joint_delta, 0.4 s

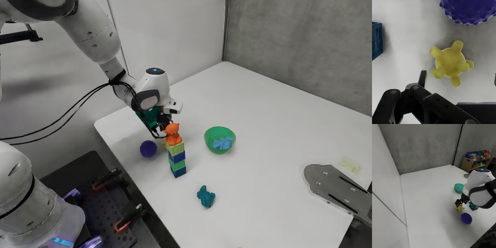R joints 29 35 -11 -130 21 163 8, 495 136 86, 0 0 -100, 12 99 0, 86. Camera 180 -409 733, 46 57 -68, 75 -66 -5

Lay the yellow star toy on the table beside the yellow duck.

R479553523529513524488500
